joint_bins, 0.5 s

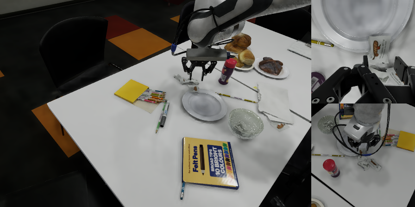R joints 7 48 -13 -87 6 131 35, 689 -48 72, -6 -7 -100, 67 73 -10, 46. Camera 258 536 591, 54 -46 -70, -59 -80 8

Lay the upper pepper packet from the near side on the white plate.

128 129 128 130 126 126 130 135
